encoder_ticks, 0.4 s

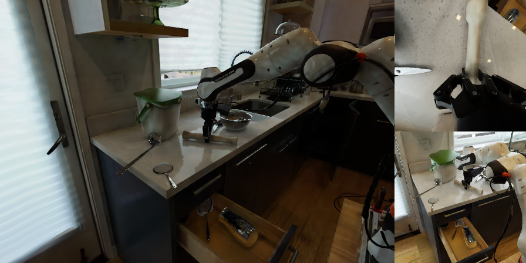R joints 1 42 -8 -77 6 119 -34, 735 -56 14, 0 -1 -100, -45 89 0, 36. Camera 167 664 419, 62 -69 -37, -74 -67 1
2063,2523,1960,1176,2112,3403,1656,36

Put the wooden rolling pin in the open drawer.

2063,2512,1961,1163,2113,3401,1655,0
